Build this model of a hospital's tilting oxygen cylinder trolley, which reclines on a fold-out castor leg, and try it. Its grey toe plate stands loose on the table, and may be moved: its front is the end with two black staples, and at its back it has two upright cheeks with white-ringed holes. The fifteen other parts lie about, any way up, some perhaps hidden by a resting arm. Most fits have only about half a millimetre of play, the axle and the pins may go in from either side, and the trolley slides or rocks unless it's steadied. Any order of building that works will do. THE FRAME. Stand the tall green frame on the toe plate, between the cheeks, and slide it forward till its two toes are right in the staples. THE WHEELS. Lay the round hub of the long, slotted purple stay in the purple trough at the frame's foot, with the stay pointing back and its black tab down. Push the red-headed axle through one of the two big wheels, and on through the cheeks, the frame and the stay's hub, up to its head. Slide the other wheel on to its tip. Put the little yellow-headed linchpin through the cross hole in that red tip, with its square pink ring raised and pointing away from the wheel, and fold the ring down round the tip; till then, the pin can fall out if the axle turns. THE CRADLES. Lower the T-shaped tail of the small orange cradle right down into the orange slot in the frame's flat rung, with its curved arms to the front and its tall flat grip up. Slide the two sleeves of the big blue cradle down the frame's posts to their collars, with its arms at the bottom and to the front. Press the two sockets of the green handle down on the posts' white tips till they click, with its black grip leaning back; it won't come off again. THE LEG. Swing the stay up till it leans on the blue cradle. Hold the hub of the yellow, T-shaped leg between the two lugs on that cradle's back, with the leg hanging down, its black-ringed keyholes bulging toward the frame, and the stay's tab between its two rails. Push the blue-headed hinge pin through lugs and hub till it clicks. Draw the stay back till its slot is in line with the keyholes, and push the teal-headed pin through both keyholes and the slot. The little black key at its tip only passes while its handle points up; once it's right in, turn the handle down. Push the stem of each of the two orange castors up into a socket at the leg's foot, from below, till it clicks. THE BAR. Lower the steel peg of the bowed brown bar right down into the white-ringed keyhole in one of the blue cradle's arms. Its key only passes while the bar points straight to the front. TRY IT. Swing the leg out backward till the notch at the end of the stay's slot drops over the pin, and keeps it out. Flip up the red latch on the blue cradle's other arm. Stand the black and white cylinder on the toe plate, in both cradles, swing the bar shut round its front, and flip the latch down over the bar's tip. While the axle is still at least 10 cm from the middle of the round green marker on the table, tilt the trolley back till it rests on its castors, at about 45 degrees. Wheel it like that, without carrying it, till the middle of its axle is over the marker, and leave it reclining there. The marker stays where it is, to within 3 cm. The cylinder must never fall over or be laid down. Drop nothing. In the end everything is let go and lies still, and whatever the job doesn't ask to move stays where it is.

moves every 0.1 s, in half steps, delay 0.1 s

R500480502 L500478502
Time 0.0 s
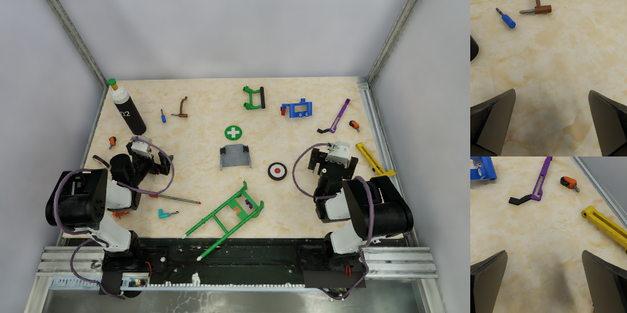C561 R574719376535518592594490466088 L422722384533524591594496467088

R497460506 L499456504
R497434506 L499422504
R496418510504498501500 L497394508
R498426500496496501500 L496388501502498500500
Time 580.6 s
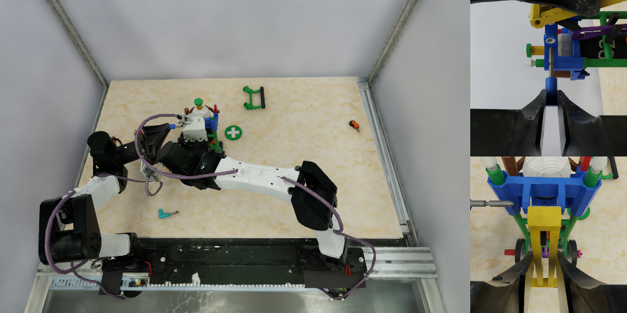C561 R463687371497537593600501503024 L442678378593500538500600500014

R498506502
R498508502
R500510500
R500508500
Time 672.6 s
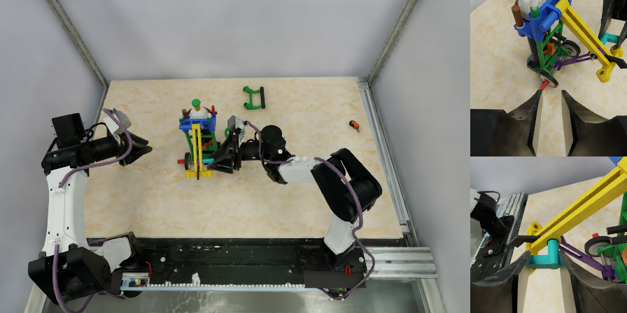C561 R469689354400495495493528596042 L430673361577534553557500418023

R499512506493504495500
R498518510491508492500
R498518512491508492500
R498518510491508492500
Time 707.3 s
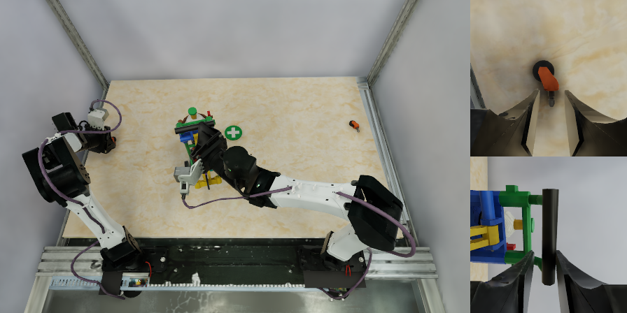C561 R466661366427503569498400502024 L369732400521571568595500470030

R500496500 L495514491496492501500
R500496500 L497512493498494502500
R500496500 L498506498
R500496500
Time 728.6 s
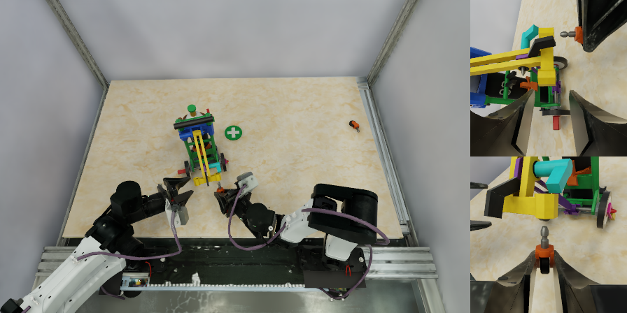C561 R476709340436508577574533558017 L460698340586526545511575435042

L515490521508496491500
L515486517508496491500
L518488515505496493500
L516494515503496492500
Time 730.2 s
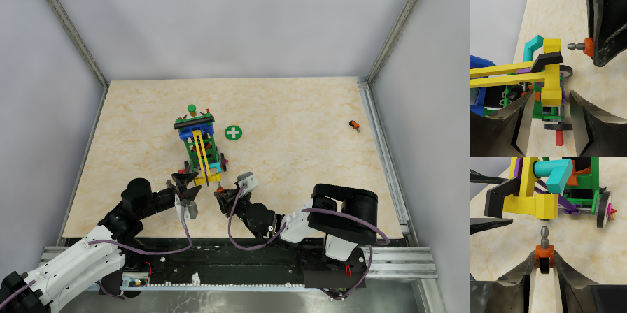C561 R476709340436508577574533558017 L464698344586522547515576437042

hold
hold
hold
L500502498500502502467
L500502498500502502467
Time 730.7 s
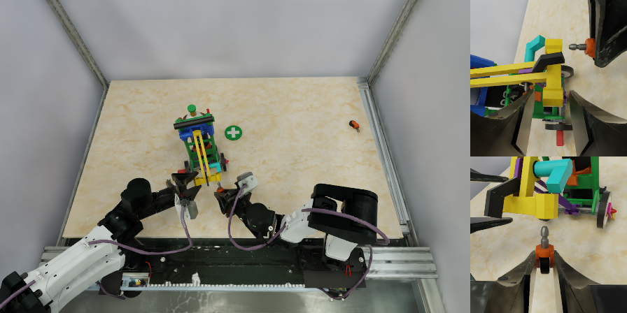C561 R476709340436508577574533558017 L464698344586521547516576437033

L500502498500502502476
L500500500500502500489
L500500500500502500489
L500500498500502500489
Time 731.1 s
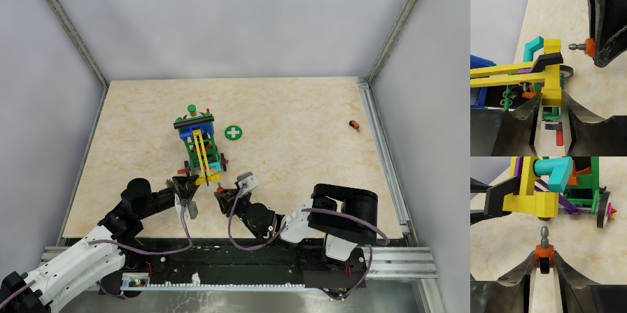C561 R476709340436508577574533558017 L464698344586521547516576437021

hold
hold
hold
hold
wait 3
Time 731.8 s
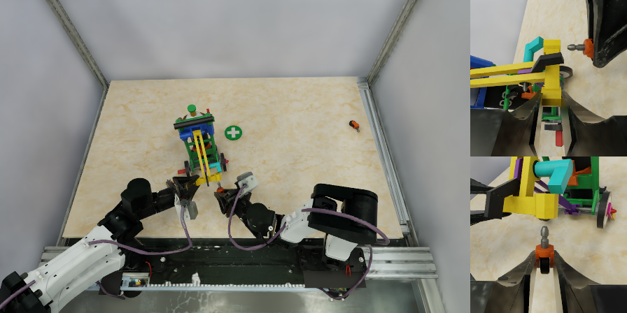C561 R476709340436508577574533558017 L464698343586521547515576437021

hold
R499498504
R501494508
R501492508
R499490508
R499490506
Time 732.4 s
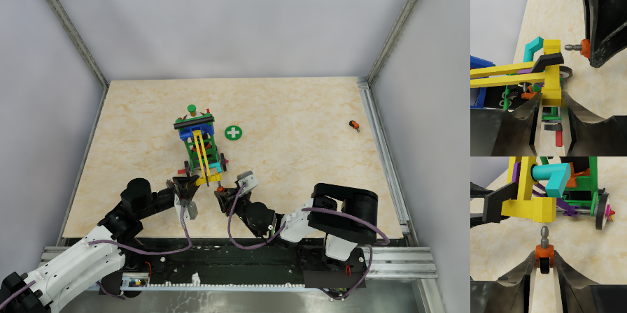C561 R476709341437508577575533557017 L464698343586521546515576437021

R497486506
R497488506
R497488504
R497488504
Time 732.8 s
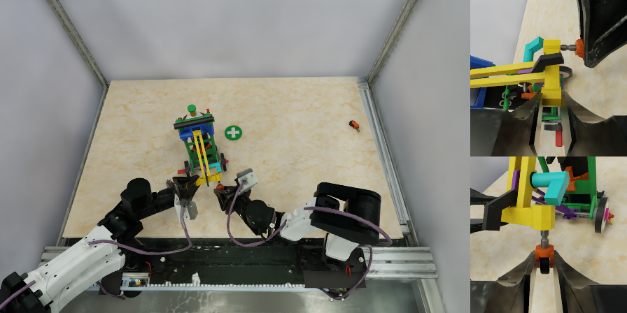C561 R476707342437508577575533557017 L464698343586521546515576437021

R499490504
R499488506
R499488506
R499488506
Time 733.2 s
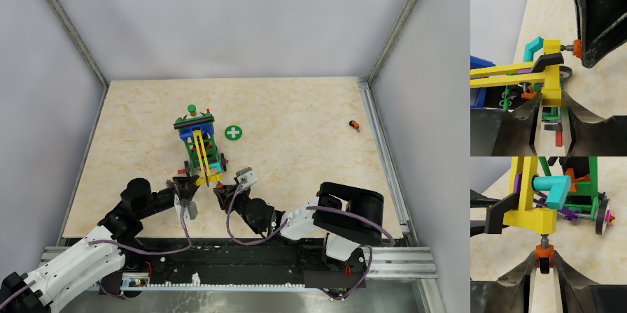C561 R475707342436508577574533558017 L464698343586521546515576437021

R499488506
R499488506
R499488506
R499488506
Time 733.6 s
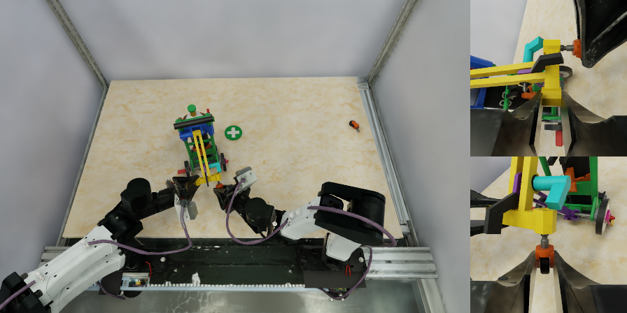C561 R475707342436509576575533558017 L464698343586521546515576437021

R499488504
R499488504
R499490504
hold
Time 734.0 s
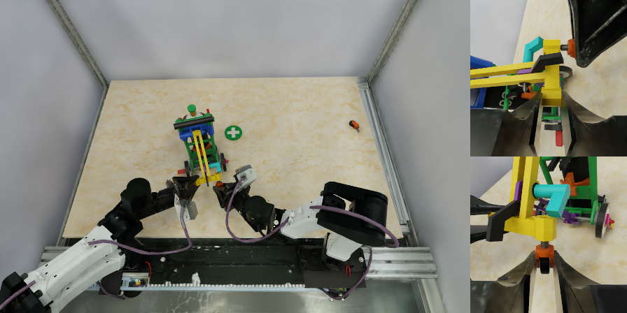C561 R475705343437508577575533558017 L464698343586521546515576437021

R501502496
R501502496
R501502496
hold
R502500500
R502498502
R499494504
R499494504
R499490506 L500500500
R497488508 L500502500
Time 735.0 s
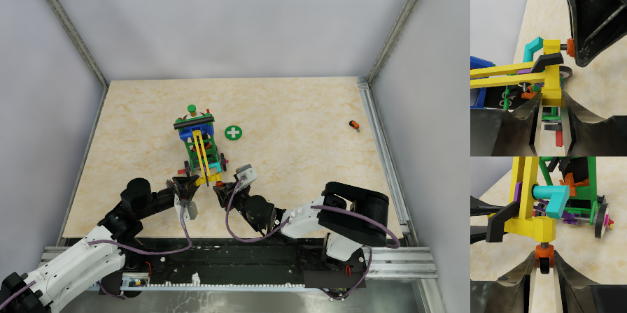C561 R475705343436509577574533558017 L464698343586521546515576437021

R496486510
R494484509 L500504500
R494482511 L500504498
R494480511 L500506498
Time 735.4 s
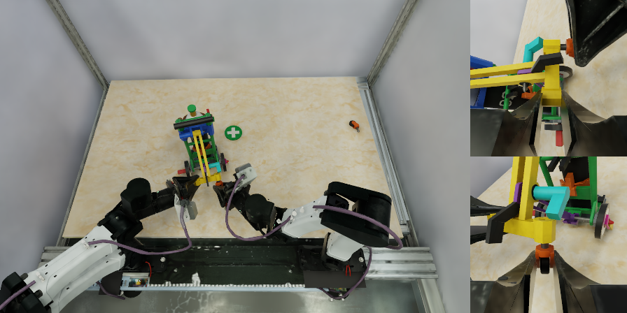C561 R475705344436510576574532558017 L464698343586521546515576437021

R496482510 L500506498
R497484508 L500506498
R497490506 L500506498
R497490506 L500506498
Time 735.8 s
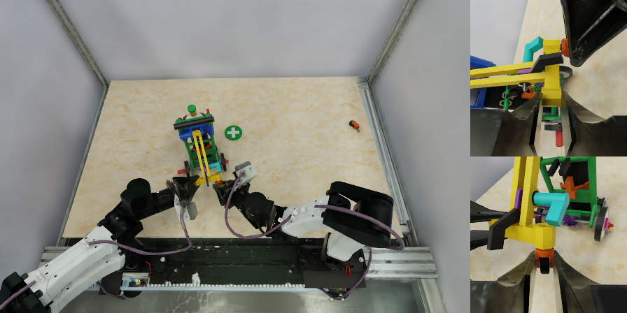C561 R475704344436509576574533558017 L464698343586521546515576437021

R497492504 L500504498
R497492504 L500504498
R497492504 L500504498
R497492504 L498504498
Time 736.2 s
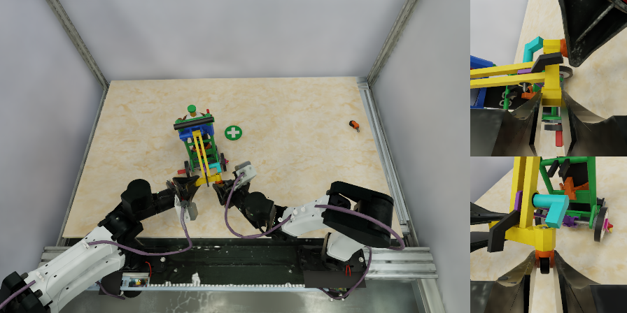C561 R475704345436510576574532558017 L464698343586521547516577438021

R497492504
R497492504 L500504498
R498492502 L500506500
R498492502 L500506500
R498492502
R498492502
R498494502 L500502500
R498498500
R498500500 L500500500
R500502500 L500500502
R500502500
R500504498 L500498502
R501506496
R501508496
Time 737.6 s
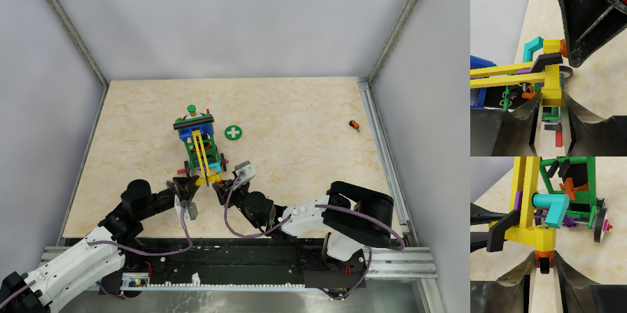C561 R475704345436510576574532558017 L464698343586520547516576438021

R501508496
R501508496
R501508496
R501508496
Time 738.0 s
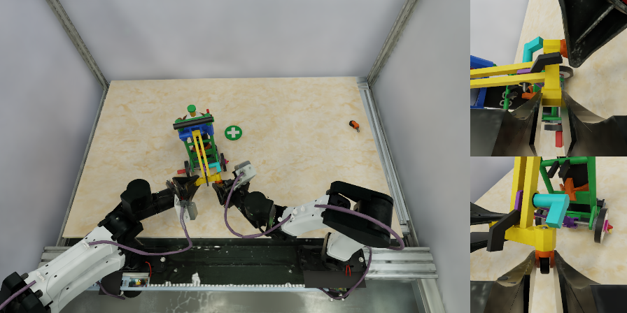C561 R475704345436509576574532558017 L464698343586520547516576437021

R501508494
R503508494
R505508497
R505508497
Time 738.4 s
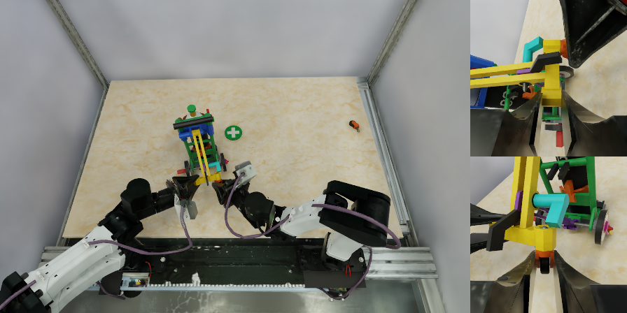C561 R475704345436507577574533558017 L464698344586521547516576437021

R505508497
R504508499
R504508499
R504508499
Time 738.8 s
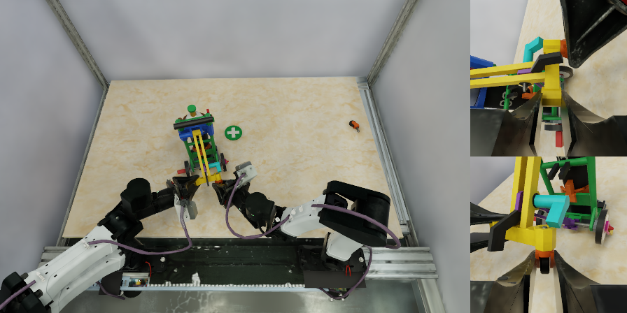C561 R475704345436507576574534559017 L464698344586521547515576437021

R502508500
R502506500
R502506500
R502506500
R502506500
R502506500
R502506500
R502506500
R502506500
R502506500
R502506500
R502506500
R502506500
R502504500
R502504500
R502508498 L500498502
R502510498 L500496502
R502512498 L499496504
R503514496 L499494504
R503514496 L499494504
R503514496 L499494504
R503514496 L499494504
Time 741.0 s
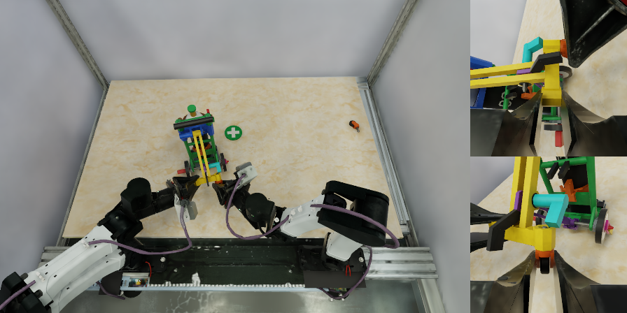C561 R475704345436507577574534558017 L464698343586522546515576437021

R505514497 L499494504
R503514496 L499494504
R504514499 L499494504
R502514498 L499494504
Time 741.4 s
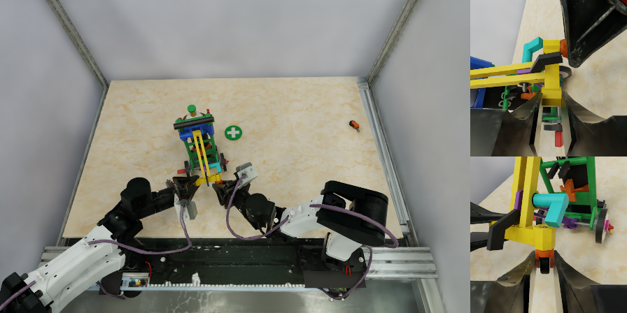C561 R475704345436506577574534558017 L464698343586522546514576436021

R502512498 L499494504
R502512498 L499494504
R502512498 L499496504
R502512498 L499496504
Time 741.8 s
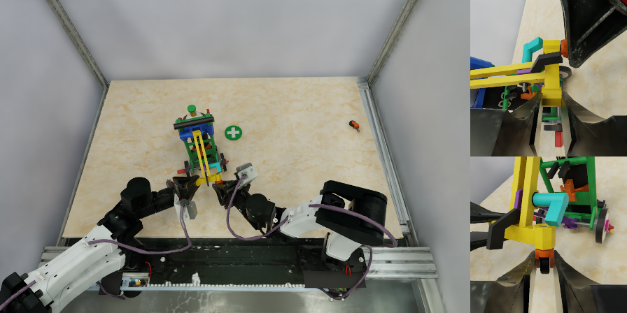C561 R475704345436506577574534558017 L464698343586522545514576436021

R502510498 L499496504
R502512498 L499496504
R502510498 L499496504
R502510498 L500496502
R502510498 L500496502
R502510498 L500496502
R502510498 L500496502
R502508498
R500506500 L500498502
R500504500
R500502500 L500500500
R500500502
R499494504
R499494504
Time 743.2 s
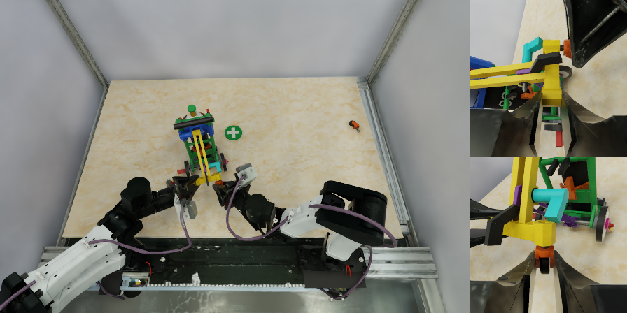C561 R475705344436508577574534558017 L464698344586522546514576437021

R499492506
R497492506
R497490506
R497490506
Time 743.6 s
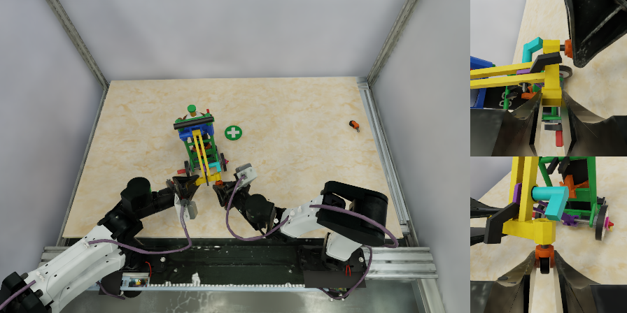C561 R475705344436508577574533558017 L464698344586522546515576437021

R497490506
R497490506
R493490503
R493490503
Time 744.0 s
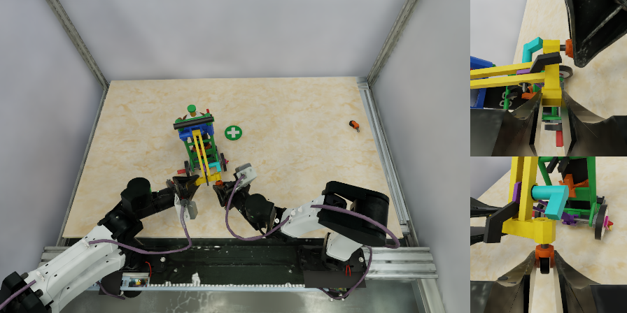C561 R475705344436509576575533558017 L464698344586521546515576437021

R494490501 L500504498
R496490501 L500504498
R496488501 L500504498
R496490501 L500504498
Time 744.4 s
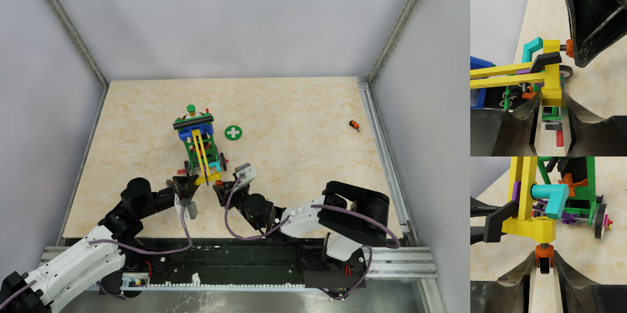C561 R475705344436510577575532558017 L464698344586521547515576437021

R496488501 L500504498
R495486503505498505490 L500504498
R495484505508498503490 L500504498
R495482507510498504490 L500504498
R494480509510498504490 L501506496
R494478511511498506490 L501506496
R494476513509498508490 L501506496
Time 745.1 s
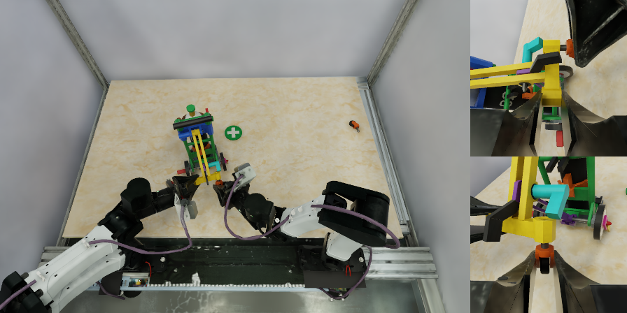C561 R475706345436510576575530559017 L464698344586521547516576437021

R492474513509498508490 L501508494
R492474511507498509490 L501508494
R492474509507500509490 L501508494
R492474509507500509490 L503508494
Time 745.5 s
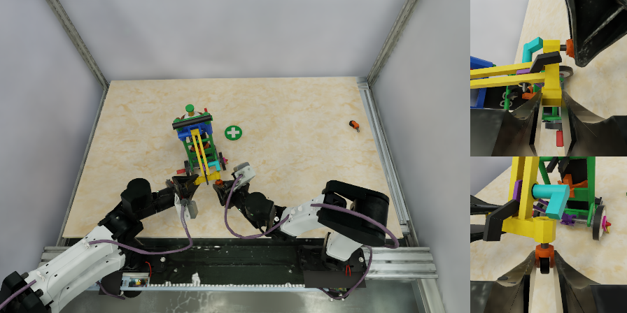C561 R475706345435509575574529561017 L464698344585521548516577438021

R494474509507502509490 L503508494
R494474509507502509490 L503508494
R494474509507502509490 L503504494
R494474509504502511490 L503504494
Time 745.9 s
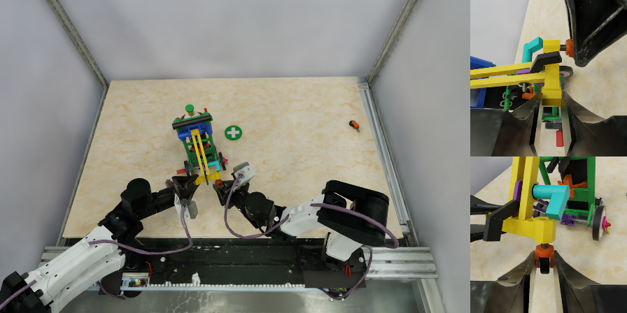C561 R475705345435509575574528561017 L464698344585521548516577438021

R495476507505500509490 L503504494
R495476505505500509490 L503504494
R495478505503502509490 L503504494
R495478503503502509490 L503504492
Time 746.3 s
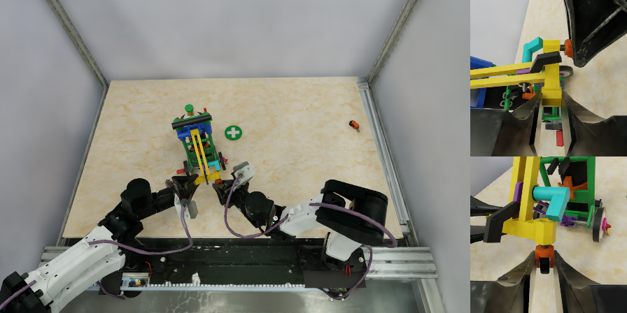C561 R474705345435508575574528561017 L464698344585521549517577438021

R497478504503502509490 L503504492
R497478504503502509490 L503504492
R497478504503502509490 L503506494
R497480504503502509490 L503506494
R497480504503502509490 L503506494
R497480504503502509490 L503504492
R497480504503502509490 L503504492
R497480504503502509490 L503504494
R497480504503502509490 L503506494
R497480504503502507490 L503506494
R497480504503502507490 L503504492
R497480504503502507490 L503504492
R497478506503498509490 L503504492
R495478507504496511490 L503508492
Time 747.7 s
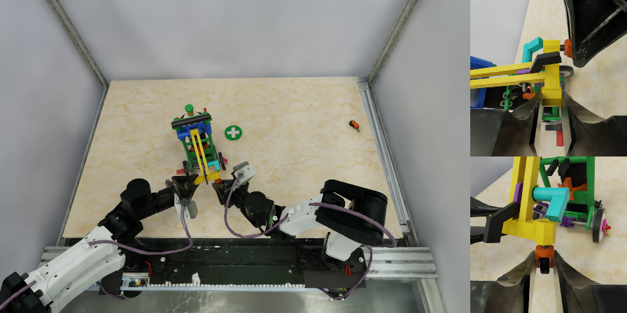C561 R474704346435507576574529561017 L464698344585520549517576438021

R497488504503492509490 L503506492
R497486506504490511490 L505508493
R497486504504490511490 L506508491
R498484502502490512490 L508510489
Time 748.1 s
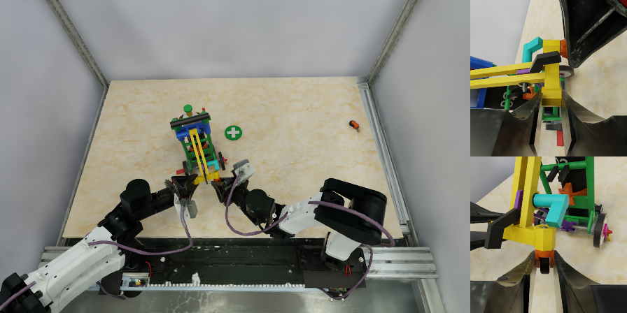C561 R474704347433506574572530563017 L463698345584520550518577438021

R500484500502492511490 L508508487500506502490
R500484498502494511490 L511508486500508502490
R503484496502496511490 L511508486500508502490
R503484496502498511490 L511508486498510502490
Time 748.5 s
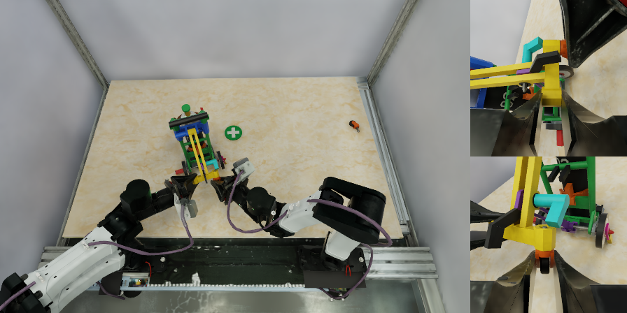C561 R473704347431505572570530565017 L463698345584520551519577439021

R503484496502498511490 L511508486498510502490
R503484496502498511490 L511508486498510502490
R503484496502498511490 L511508486498510502490
R503484496502498511490 L511508486498510502490
R503484496502498511490 L511508486498510502490
R503484496502498511490 L511508486498510502490
R503484496502498511490 L511508486498510502490
R503484496502498511490 L511508486498510502490
R503484496502498511490 L511508486498510502490
R503488496502498511490 L510508488498510502490
R502490498502498511490 L508508489498510502490
R500492498502498511490 L508506491498510502490
R500496498501496508490 L508504491498510502490
R503498496501496508490 L506504491498510502490
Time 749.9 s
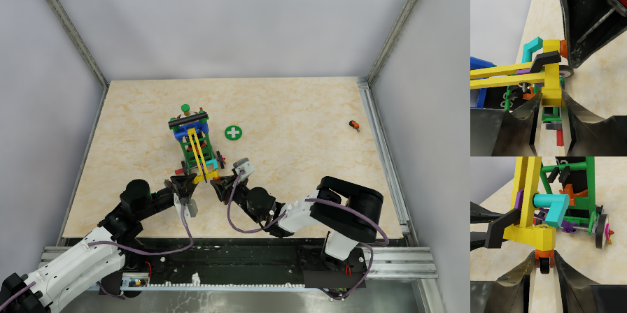C561 R473704348431504572570531565017 L462698345583520552520577439021

R503502496501496506490 L505504493498510502490
R503502496501498506490 L507504493500510502490
R505502495 L508504491499512504490
R505502495 L508504491499510504490
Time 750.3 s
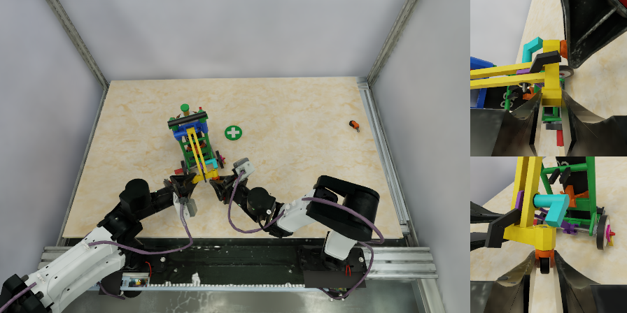C561 R472704348431502572569531565017 L462698346583520552520577439021

R505502495 L510504489497510504490
R507502495 L510504489498510502490
R507502495 L510504491498510502490
R507500495 L510502491498510502490
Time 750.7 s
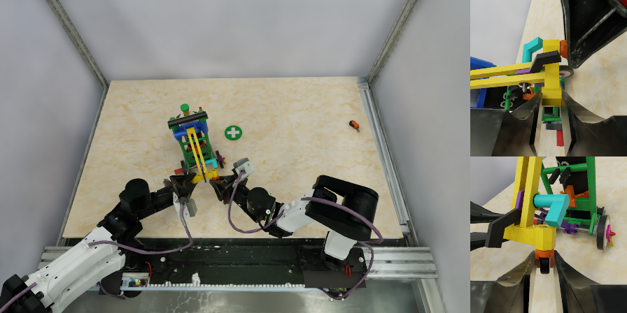C561 R472704348431502572569532565017 L462698346584520551519577439021

R507500495 L510502491498510502490
R505500495 L508502489498508502490
R505500495 L508502489498508502490
R505500493 L508502489498508502490
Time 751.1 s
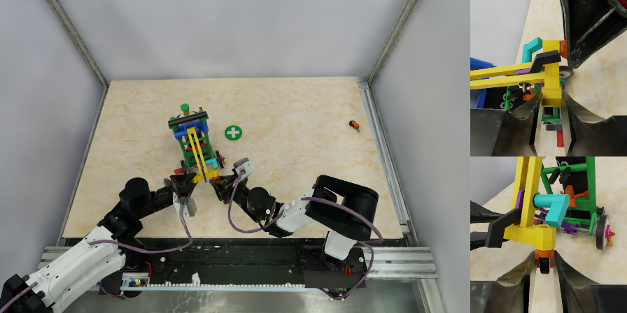C561 R472704348431502572569532565017 L462698346584520551519577439021

R505500493 L508502489498508502490
R505500493 L508502489498508502490
R505500493499498504523 L508502489498506502490
R505500493499498504523 L508502489498506502490
R505502493499498504521 L505502493
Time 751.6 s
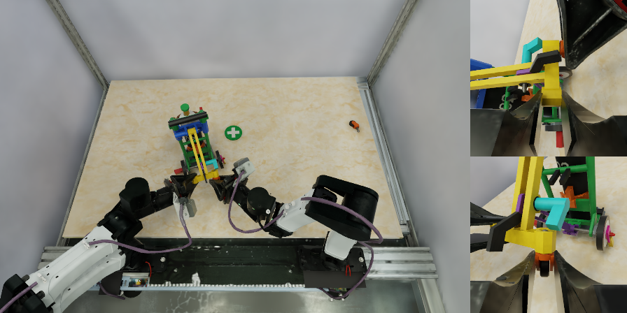C561 R472702349431500573569532565037 L463698345585521548517576438021

R504510488
R504510488
R502510490
R501510492
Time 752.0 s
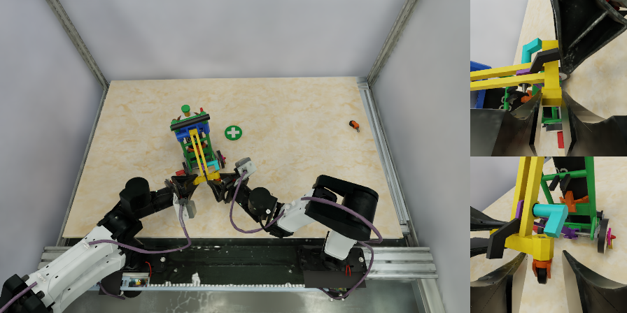C561 R473702348431499572568532566040 L463698344586521547516576437021

R501510494
R501510496 L497502504
R501510496 L497500504
R500510498 L497500504
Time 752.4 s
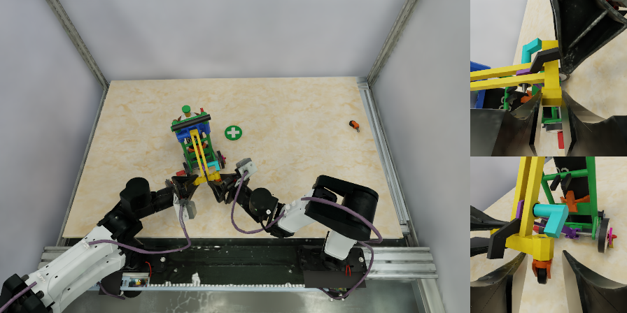C561 R473702348431499572568533566040 L464698344586521546515576437021

R498508498 L497500504
R500508498 L495500505
R500508498 L497500506
R500508500 L497500506
R500508500 L497500506
R500508500 L497500506
R500508500 L497500506
R500508500 L497500504
R500506500 L495500503
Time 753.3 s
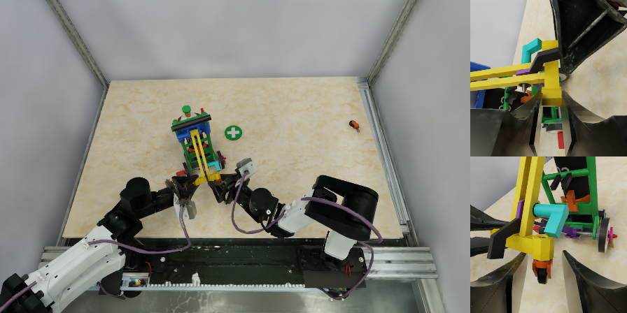C561 R473703348431499572568533566040 L464698344586522546515576437021

R500506498 L495500503
R500506500 L495500503
R500506500 L495500503
R507500493 L495500503
R513492484500500500500 L495500503
R527486474 L495500503
R542480466 L495500503
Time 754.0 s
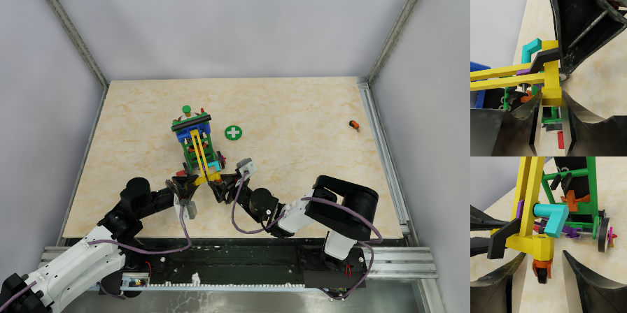C561 R474702348431499572568534566040 L464698344586522546515576437021

R565480462499502496500 L497500504
R581488467497504491500 L497500504
R571510475496504487500 L497500504
R574534492493506481490 L497500504502498500524
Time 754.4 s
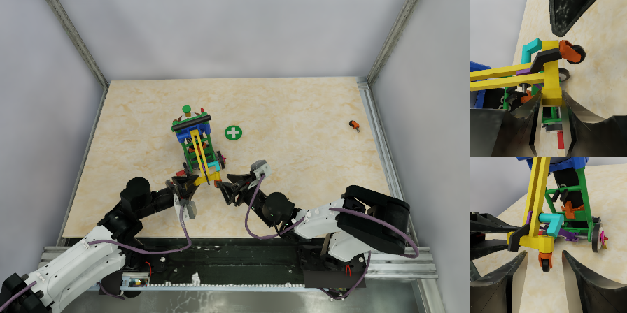C561 R482693343432492573566536566040 L464698344586522546515576437021

R578556509490506472490 L497500504502498500524
R590566517489508470492 L497498506502498498521
R593560526490508472500 L496490510505496497500
R584564522490502472500 L496486512507496495500
